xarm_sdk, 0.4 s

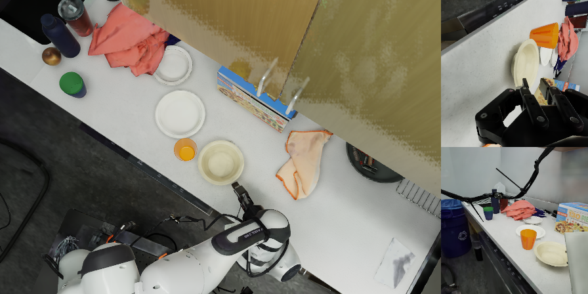R 445 -285 101, 53 63 -58, 38 43 82, 27. Camera 295 -286 1460, 19 7 -98, 36 -93 0
arm.set_servo_cartesian([445.5, -285.3, 100.6, 125.1, -0.5, 139.5])
arm.set_gripper_position(264)

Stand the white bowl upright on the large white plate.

arm.set_servo_cartesian([444.5, -286.6, 57.8, 123.7, -0.3, 139.4])
arm.set_gripper_position(260)
